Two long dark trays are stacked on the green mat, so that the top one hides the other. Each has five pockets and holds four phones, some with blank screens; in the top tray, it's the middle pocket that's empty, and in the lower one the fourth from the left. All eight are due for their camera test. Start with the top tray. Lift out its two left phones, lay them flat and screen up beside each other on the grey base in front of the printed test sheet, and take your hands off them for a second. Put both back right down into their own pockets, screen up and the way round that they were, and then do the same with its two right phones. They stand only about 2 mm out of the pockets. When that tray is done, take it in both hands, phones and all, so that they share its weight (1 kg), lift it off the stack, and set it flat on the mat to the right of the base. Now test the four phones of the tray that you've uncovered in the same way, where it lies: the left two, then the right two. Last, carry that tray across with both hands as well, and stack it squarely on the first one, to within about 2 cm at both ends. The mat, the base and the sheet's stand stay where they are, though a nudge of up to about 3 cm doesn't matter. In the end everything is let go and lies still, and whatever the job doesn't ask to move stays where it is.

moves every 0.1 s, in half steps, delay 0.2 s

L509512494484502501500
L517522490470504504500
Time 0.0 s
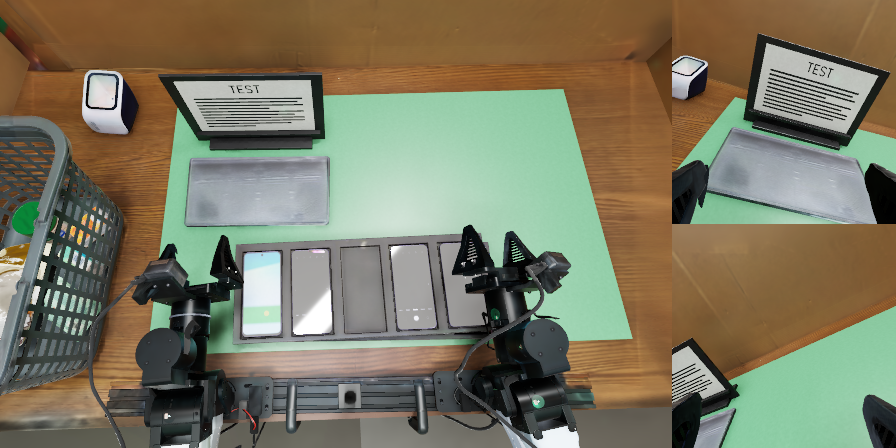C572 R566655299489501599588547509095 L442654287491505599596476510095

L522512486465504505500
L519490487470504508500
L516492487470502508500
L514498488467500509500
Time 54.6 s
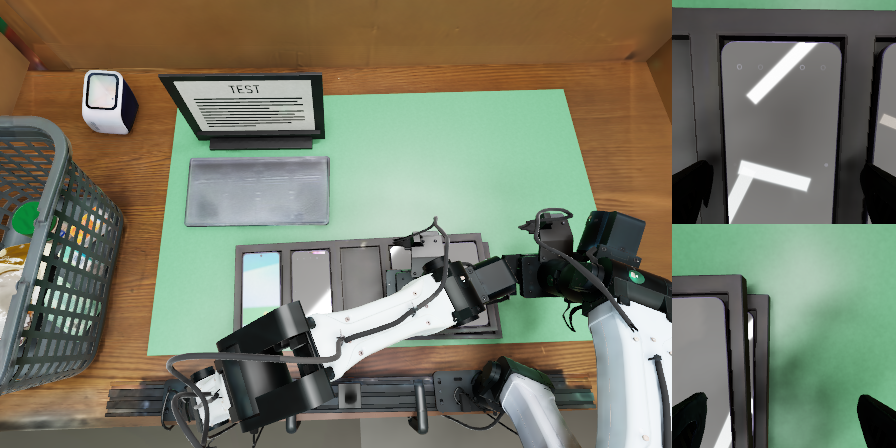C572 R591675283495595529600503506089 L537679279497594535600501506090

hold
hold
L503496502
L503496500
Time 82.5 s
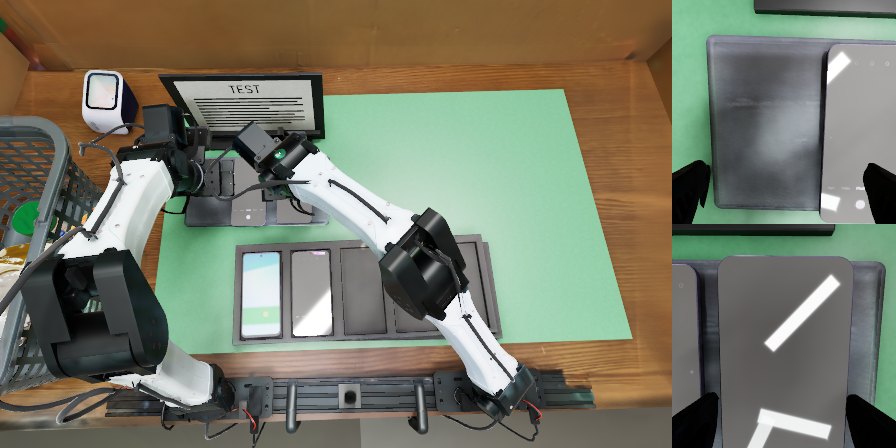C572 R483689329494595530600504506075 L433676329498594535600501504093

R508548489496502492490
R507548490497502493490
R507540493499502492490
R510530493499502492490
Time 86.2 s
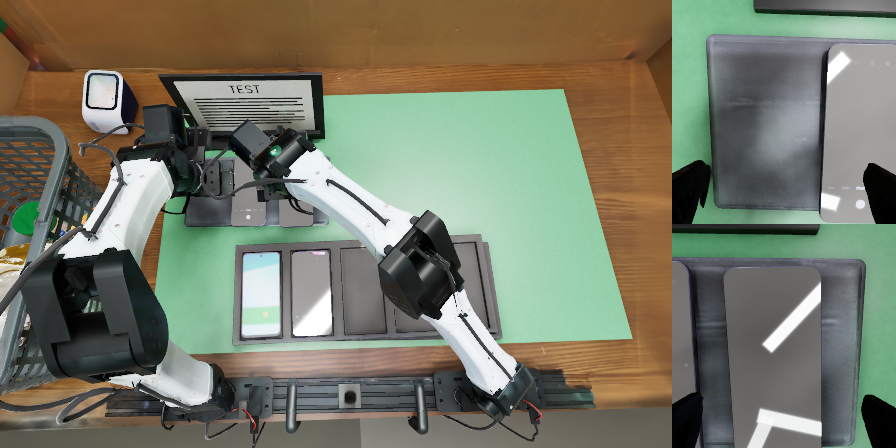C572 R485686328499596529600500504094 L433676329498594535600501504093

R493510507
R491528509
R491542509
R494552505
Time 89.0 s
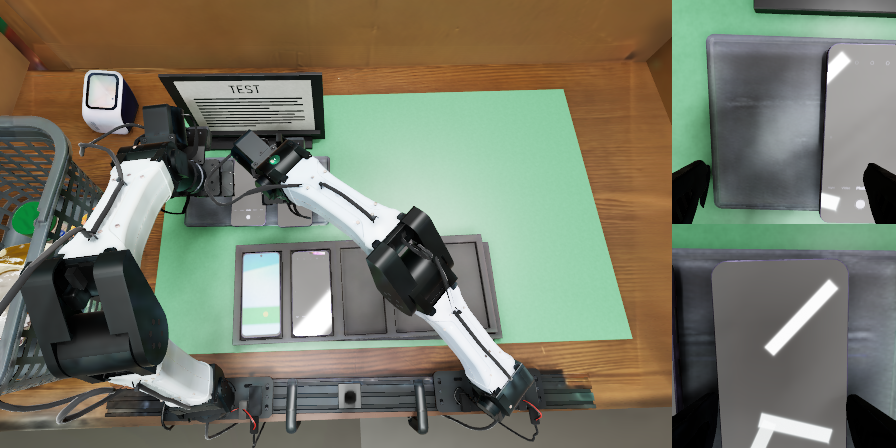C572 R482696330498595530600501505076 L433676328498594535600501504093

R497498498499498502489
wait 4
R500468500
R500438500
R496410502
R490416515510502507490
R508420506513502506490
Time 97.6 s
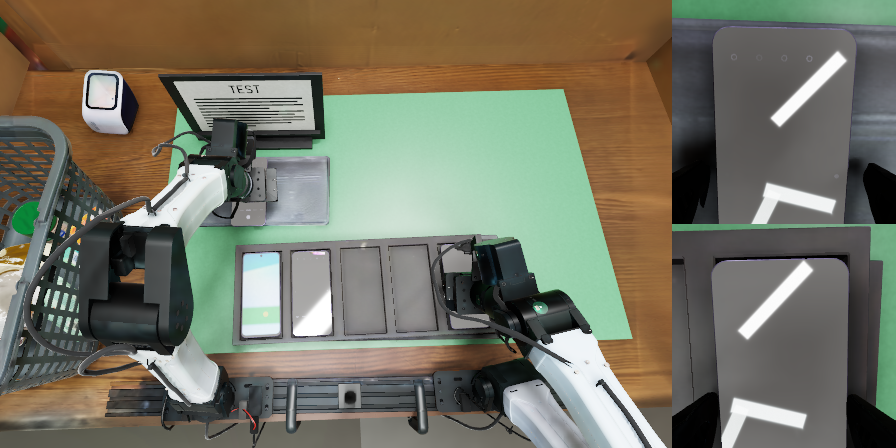C572 R568688277496595531600502505076 L451689331498594535600501504093

R499508502
R499506502501502498514
R499502502501502498513
R499502502502500501510
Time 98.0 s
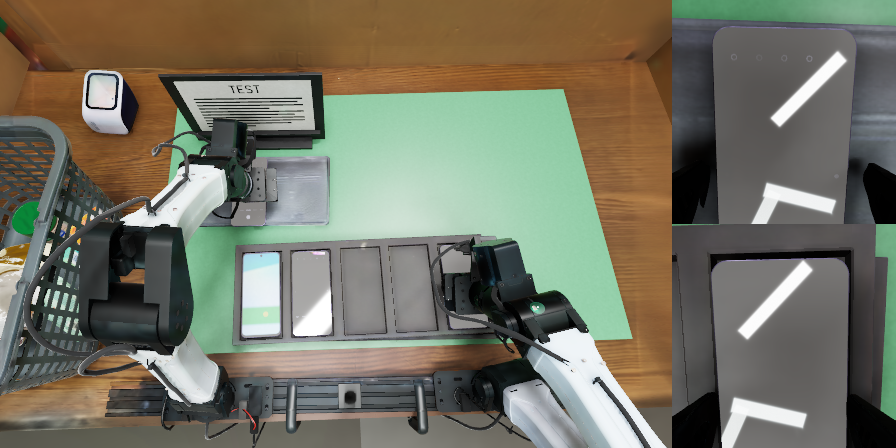C572 R568689277496595531600502505077 L451689331498594535600501504093

hold
hold
R500502497
hold
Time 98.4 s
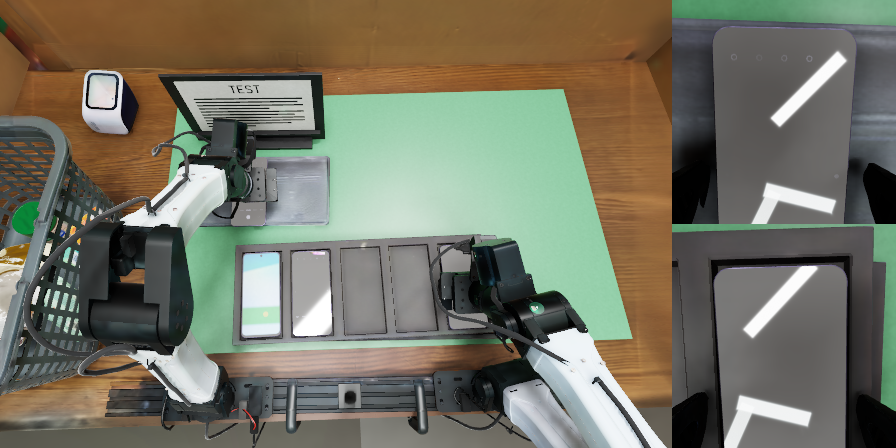C572 R568689278496595532600502505088 L451689331498594535600501504093

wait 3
R498488503 L500498500502500501470
R497474508503500500500 L500498500502500501470
R498452506 L500500500500500500485
R499430509 L500500500500500500489
R516412526509500501500 L500500500500500500489
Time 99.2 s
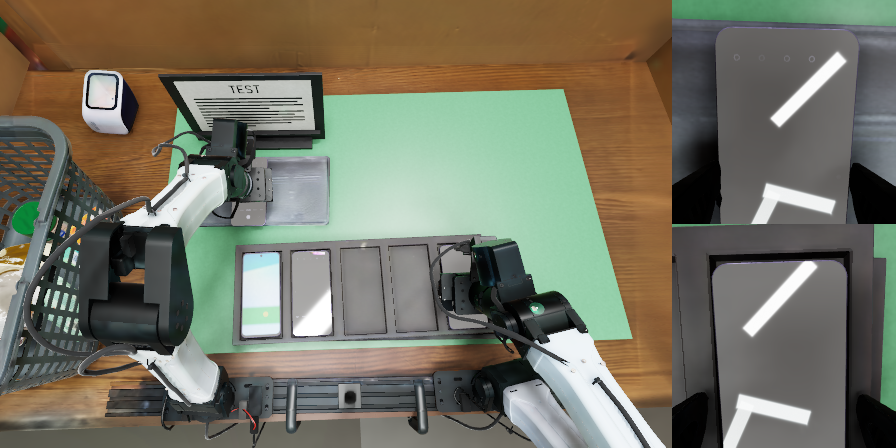C572 R568689277497595530600502505088 L451689331497594535600501504075

R535410534509498501500 L500500500500500500489
R531434529508496503500
R533456526506490502500 L501470498
R541474522502488501500 L501440498
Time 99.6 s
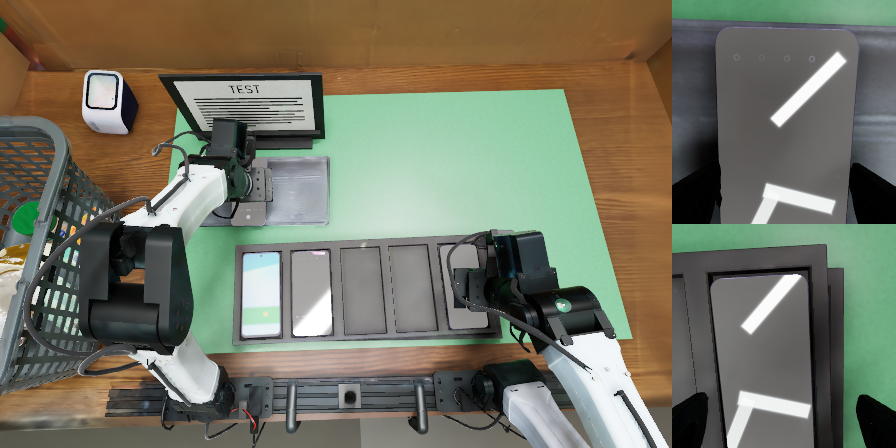C572 R573679278498595530600501501088 L451689331497594535600501504075

R551476524502488501500 L502412501
R535476523503486500500 L504412512510500500490
R537478524504484501500 L520402509517500497490
R546476528506484499500 L538398495515500496490
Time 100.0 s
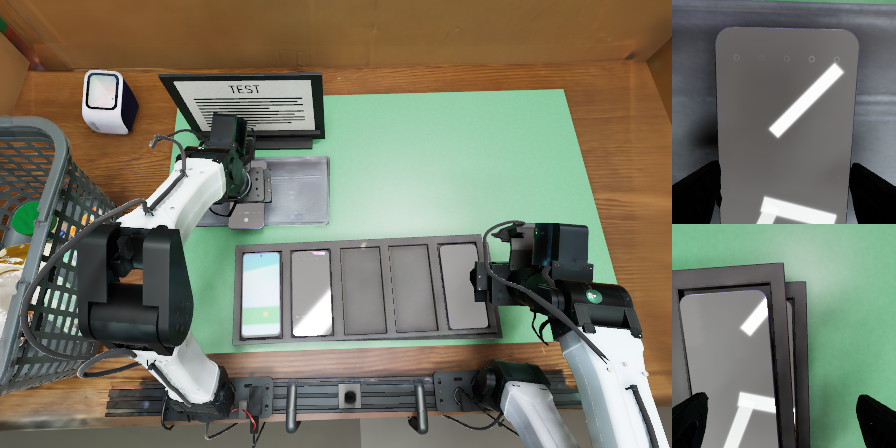C572 R580678279498596529600502501088 L451686329497596528600502504075

R558476532506486499500 L549398483512498496490
R538476529507486500500 L560416481515496496490
R516476526508486499500 L565438475515494496490
R504476522508490499500 L567458461511492498490
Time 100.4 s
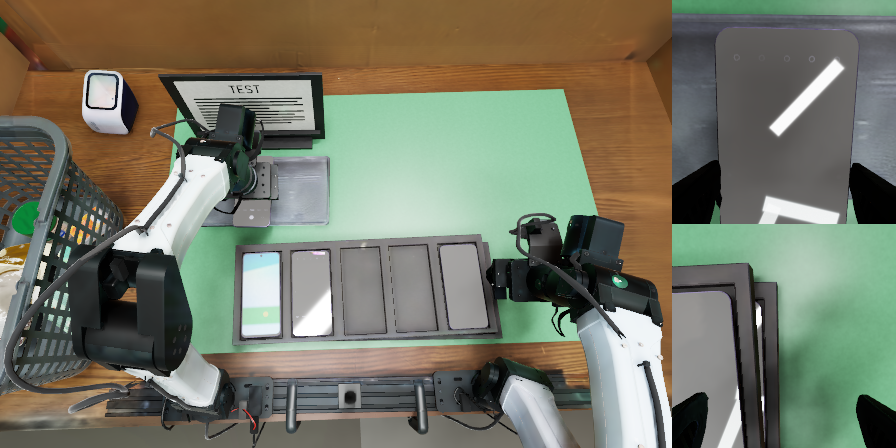C572 R588678280496596527600503503088 L458676327499595530600501502075

R504476522508494499500 L542474461506492499490
R505476521507496500500 L538484456504490501490
R505476521507498500500 L541486453504490501490
R504482515507498500500 L553484447504490501490
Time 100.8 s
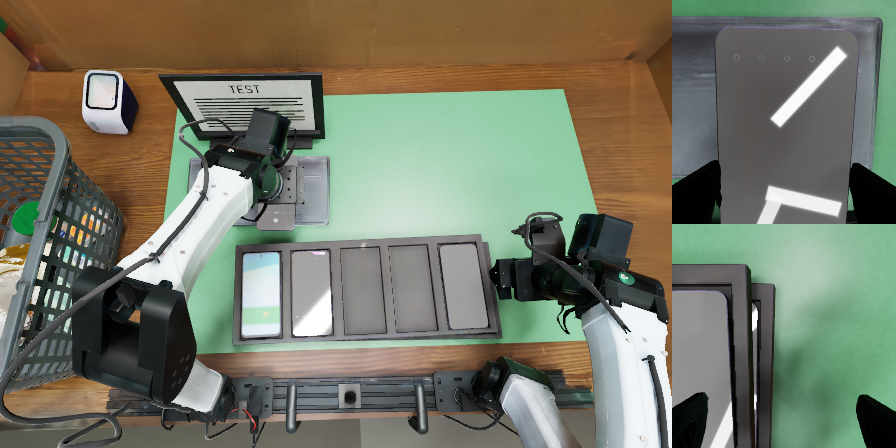C572 R589677281495596527600503508088 L470672323501594534600498500075

R503492507 L539480459506492499490
R500496503 L536482459506490499490
L540484455504490501490
L550484447504490501490
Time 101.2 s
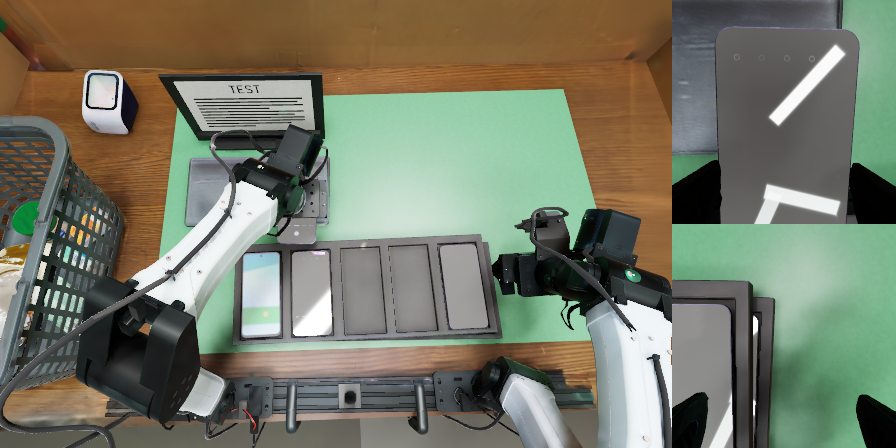C572 R590675283495595530600503509088 L481672316502594534600497500075

L537484458506490499490
L533484460507488500490
L537484458506488502490
L549484451506490502490
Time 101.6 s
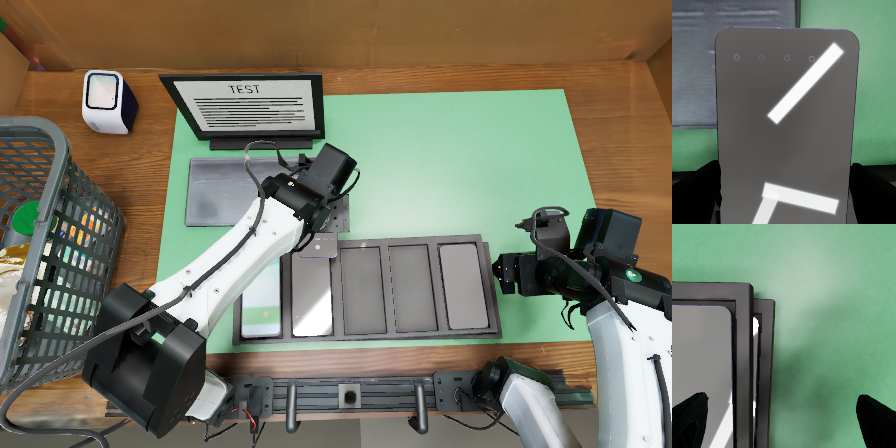C572 R590675284495595530600503509088 L491672310503594534600497500075

L534484463506490499490
L534482470508488499490
L540482467507488500490
L554484462507490500490
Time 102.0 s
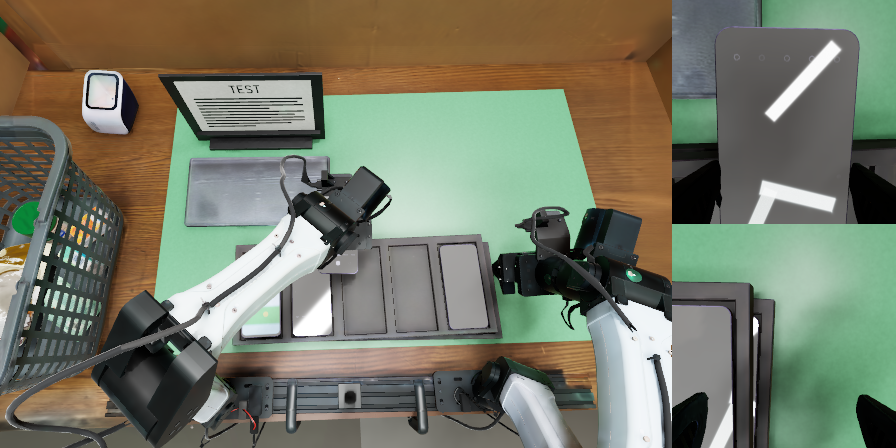C572 R590675284495595530600503509088 L500672302503594534600496501075

L543482477508490499490
L544486482508488499490
L548488477507488500490
L561488470507490500490
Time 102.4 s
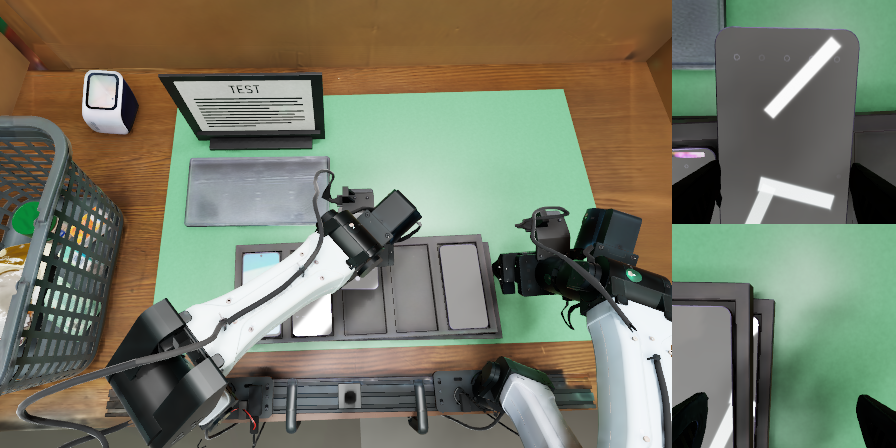C572 R590675284495595530600503509088 L510671295504594535600495501075

L547488479506492499490
L545488481507490497490
L549488479508490499490
L561488470508490499490
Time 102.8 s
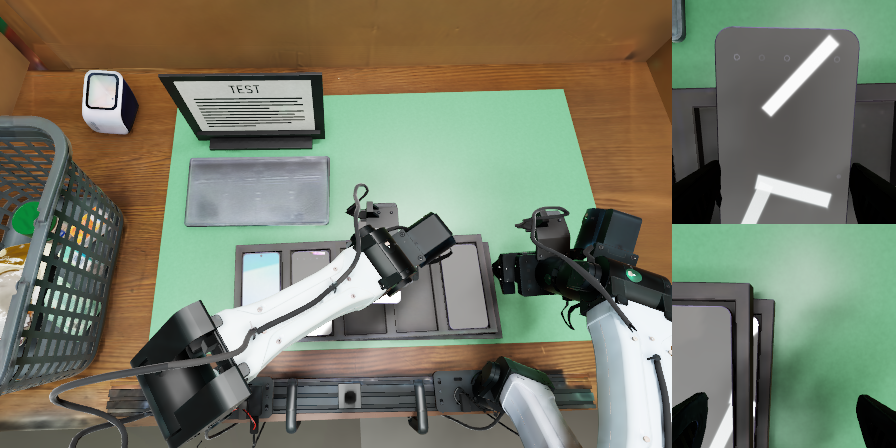C572 R590675284495595530600502509088 L520671288504594535600495502075

L546488476507492500490
L539498483507490500490
L533504491507490500490
L530508492507490500490
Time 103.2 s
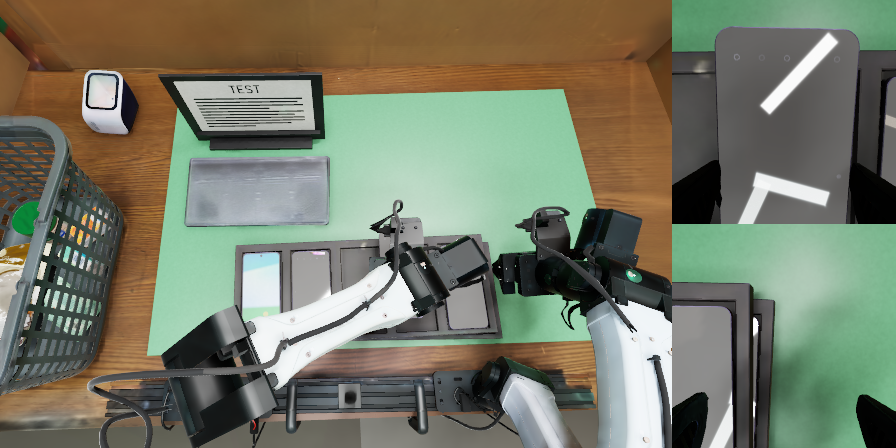C572 R590675284495595530600502509088 L529672282505594535600494502075

L527506490507492500490
L523502495508494499490
L520498499508494499490
L513500506510494500490
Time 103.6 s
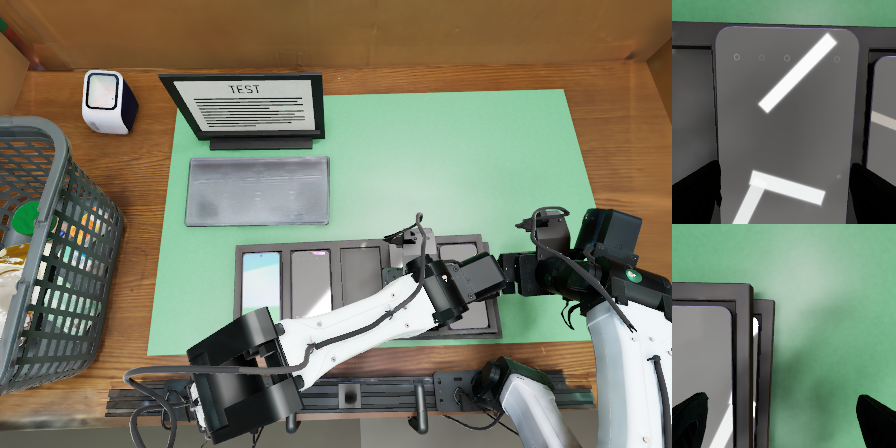C572 R590675284495595530600502509088 L535675278504594535600494504075

L506502512510494500490
L502504514508496499490
L498506513507496500490
L492512511508496503490
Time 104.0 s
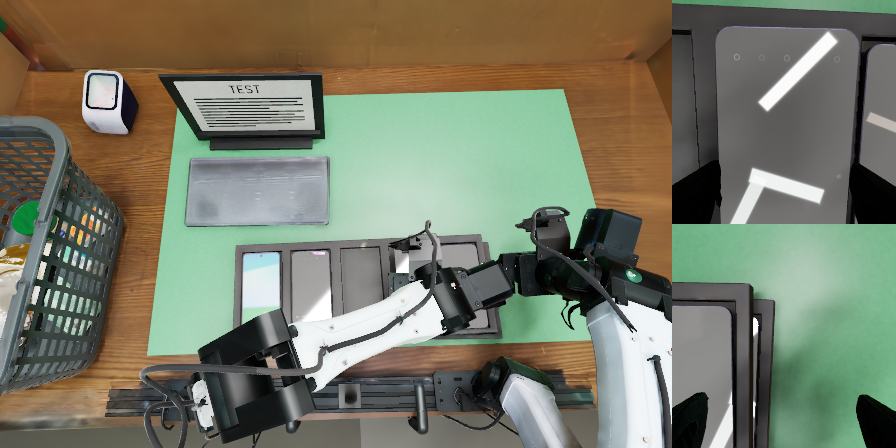C572 R590675284495595530600502509088 L538677277505593536600493505075

L487514508505496506490
L483514507505496506490
L481510506505496506490
L481508506505498506490
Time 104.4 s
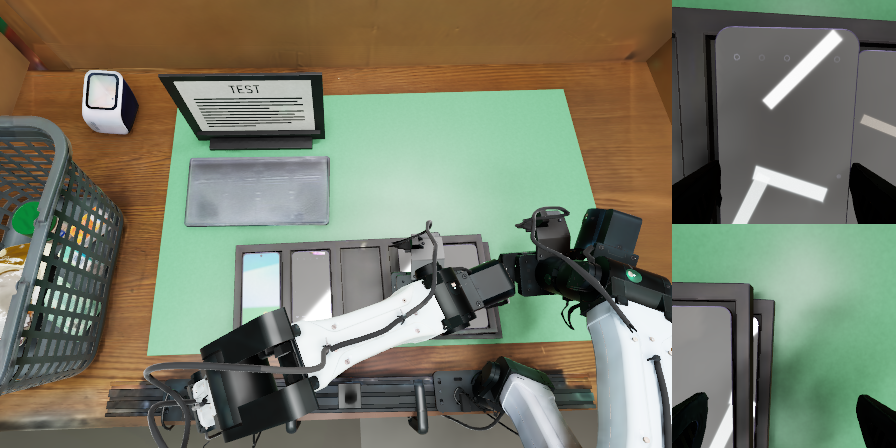C572 R590675284495595530600502509088 L539677278506593536599491505075

L483506507505498506490
L483506507505498506490
L485504507504498505490
L489502505
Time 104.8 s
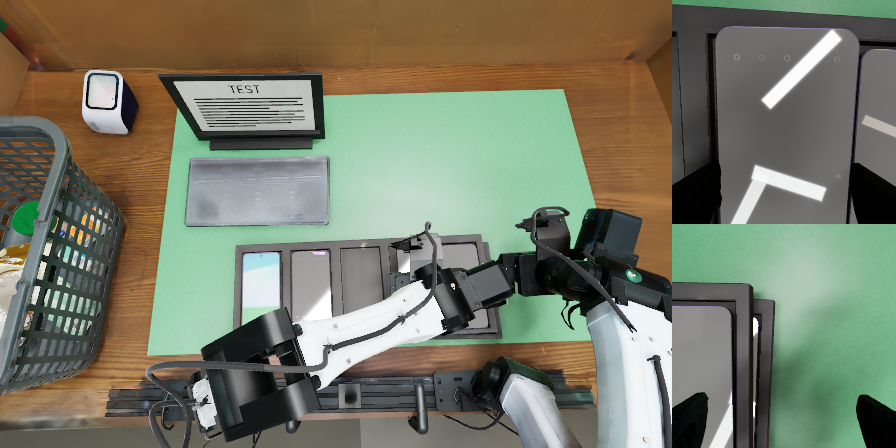C572 R590675284495595530600502509088 L538678278505593537600492506075

L495498504
L496498502
hold
hold
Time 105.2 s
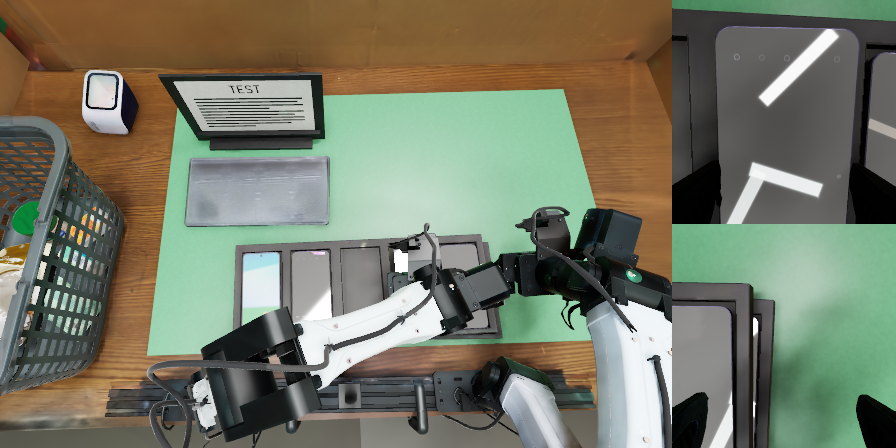C572 R590675284495595530600502509088 L537679278504592538600494506075

hold
L500506497499500502490
L499514494496500502490
L496518495497498505490
L495524494495498507490
L493524493494500505490
L493520493494500505490
L493516490494500505490
L494514488494500505490
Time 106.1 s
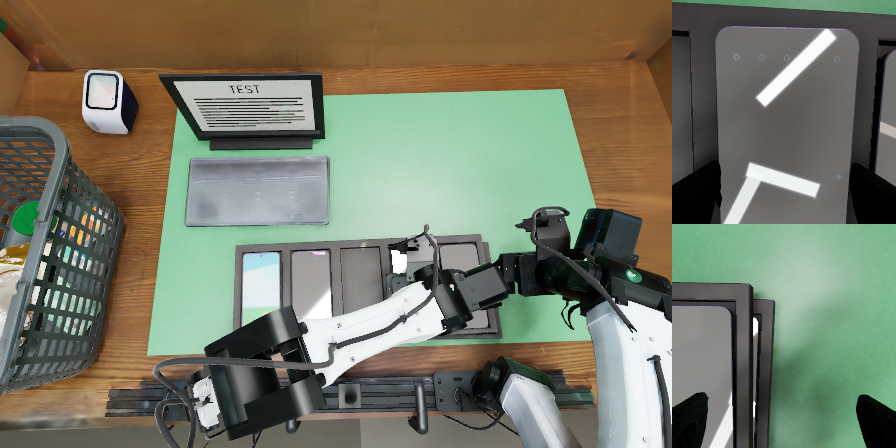C572 R590675284495595530600502509088 L537680278502593538600495507075

L497516490492500504490
L500518493493500503490
L503514495494500501514
L505510496497500500514
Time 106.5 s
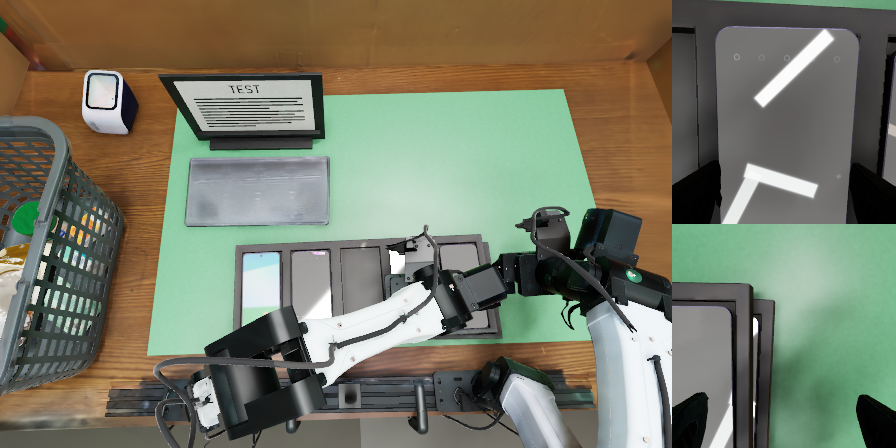C572 R590675284495595530600502509088 L536681278500593537600497507075

L505508496497500500510
L506508499
L506508499
L506508499
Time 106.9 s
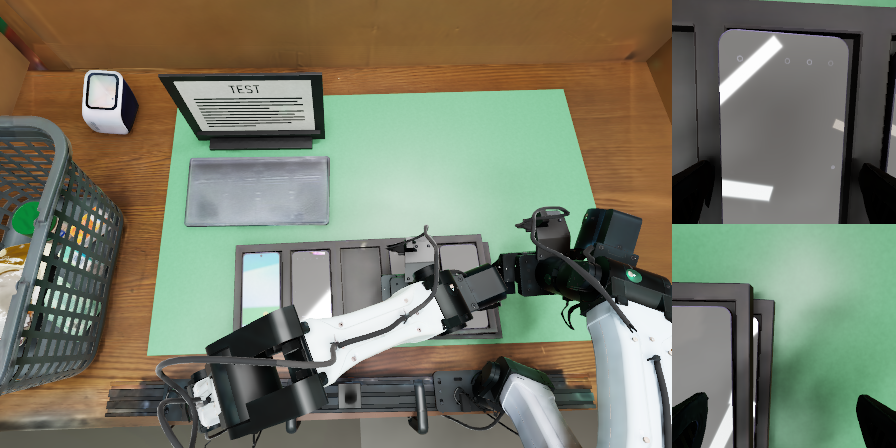C572 R590675284495595530600502509088 L536681278500593537600497507088

L506508499
L506508499
L506506499
L508504499
L508500499
L506498499
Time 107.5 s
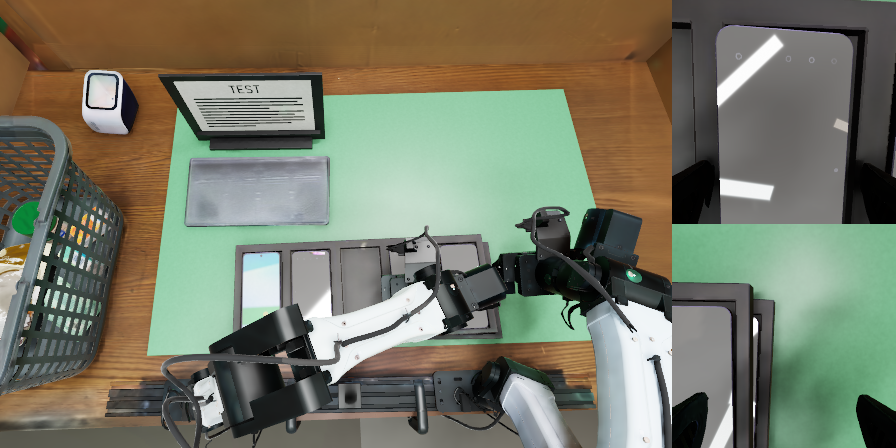C572 R590675284495595530600502509088 L536682278499593537600498507088

hold
hold
hold
L506502499498502499475
L507504500498502499475
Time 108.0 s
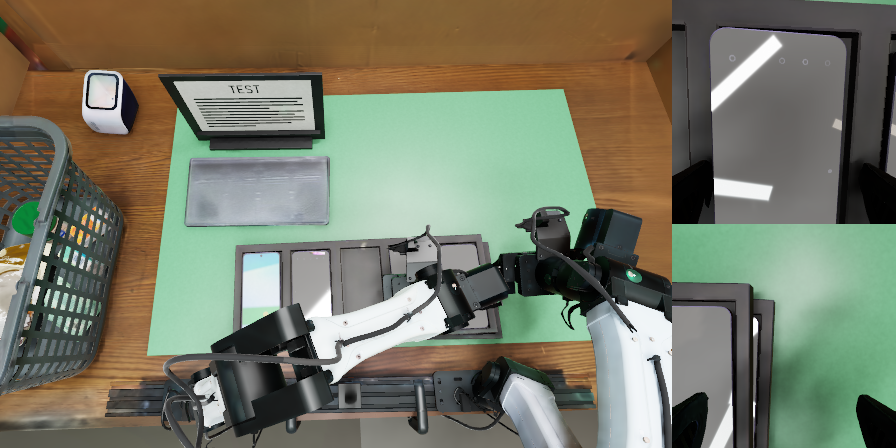C572 R590675284495595530600502509088 L537682278500593537600497507088

L506504502498502499488
L510498503
L510498500
L510498500
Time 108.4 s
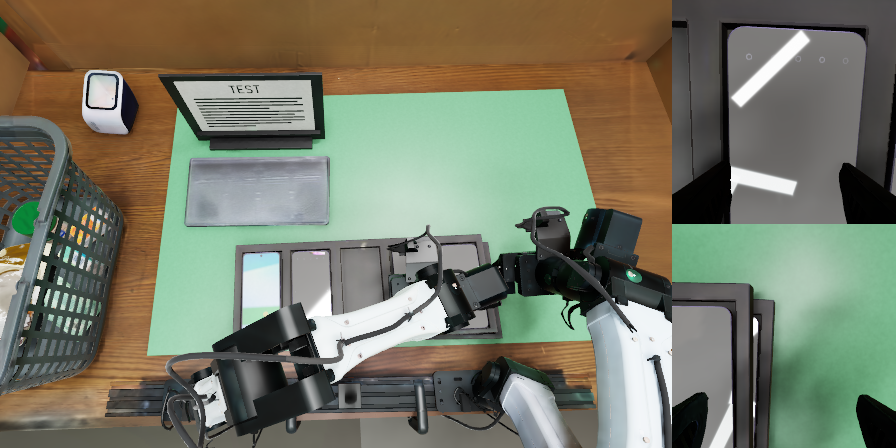C572 R590675284495595530600502509088 L536682278499593536600499507064

L510498500501502496524
L510498500501500496524
L503502500500500500512
L499502502
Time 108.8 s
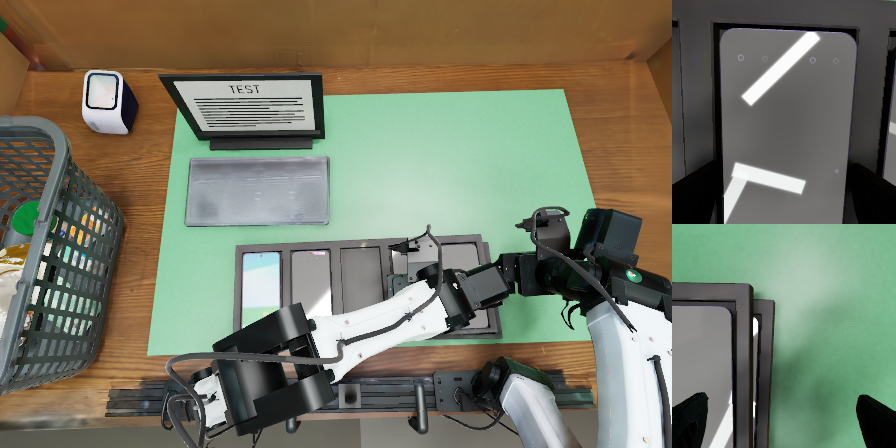C572 R590675284495595530600502509088 L537682278500593536600497507082

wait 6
L503486502502500497500
L508472503503500495500
L506452502
L503436502501500498500
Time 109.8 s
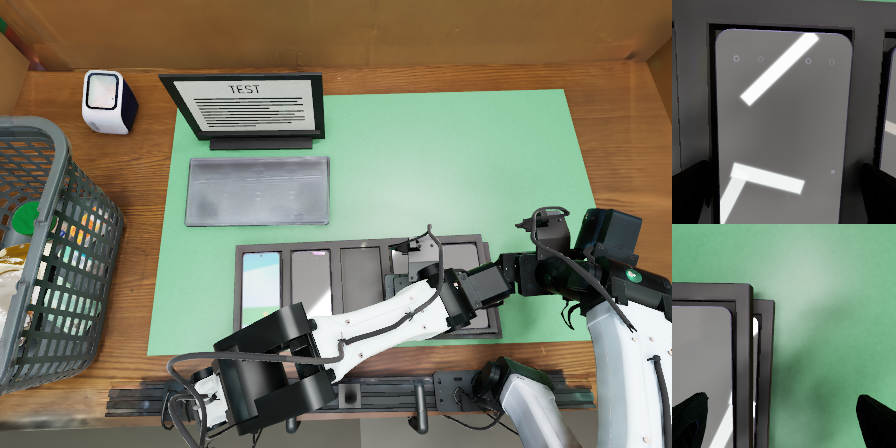C572 R590675284495595530600502509088 L538682278501593536600496507088

L500430503
L503428502503500495500
L473446500503500492500
L444458500503500490500
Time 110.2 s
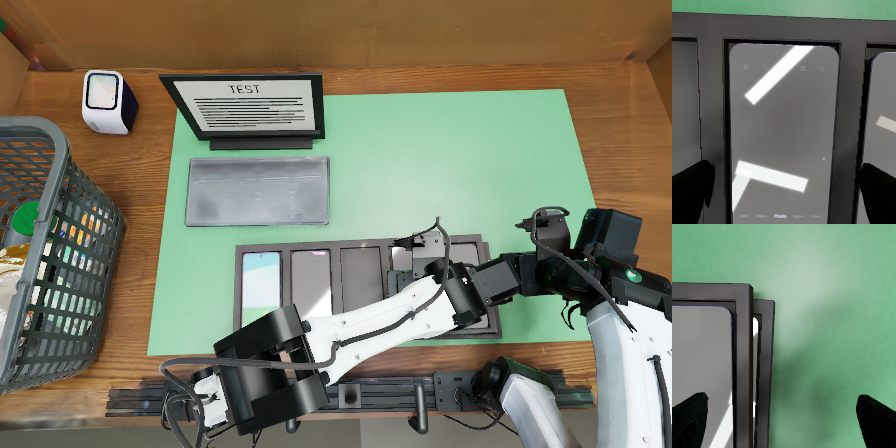C572 R590675284495595530600502509088 L538676278498594535600499507088

L416468494500502490500
L431474500500500493500
L428482501499502494500
L422490496497502493500
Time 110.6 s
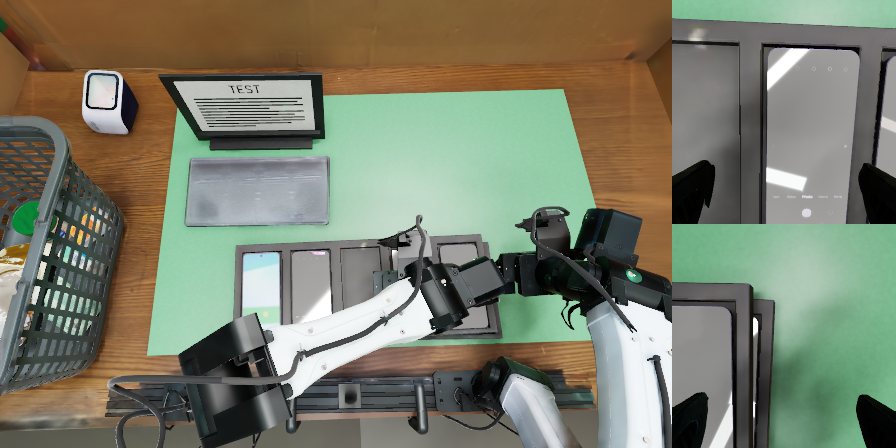C572 R590675284495595530600502509088 L530671277500594535600497507088

L406492495497502493500
L431486497500502493500
L433488494499504494507
L424494493499504494507
